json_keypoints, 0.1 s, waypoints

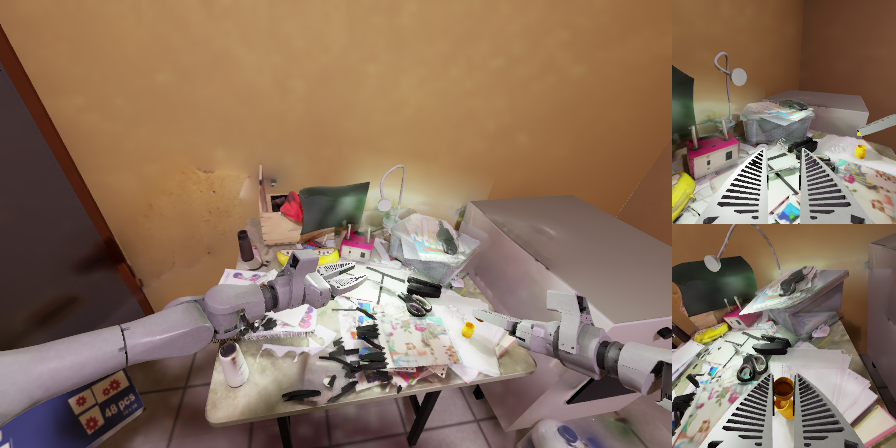R 507 -338 87, 75 40 -52, 22 -90 -38, 26. L 575 -17 149, 58 -78 -23, -80 -60 1, 43. Base. Camera 49 31 648, 83 1 -55, 3 -100 2
{"right": {"points": [416.6, -385.7, 150.3, 501.7, -316.7, 96.0, 511.8, -358.3, 78.7]}, "left": {"points": [505.3, 76.6, 176.6, 549.4, -36.2, 149.4, 600.3, 1.8, 148.5]}, "base": [0.0, 0.0, 0.000]}

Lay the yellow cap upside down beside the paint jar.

{"right": {"points": [410.6, -390.0, 145.6, 498.1, -334.1, 82.8, 506.7, -368.5, 74.6]}, "left": {"points": [506.8, 93.1, 178.8, 558.1, -16.3, 149.8, 606.8, 25.6, 149.0]}, "base": [-0.5, -0.2, 0.001]}
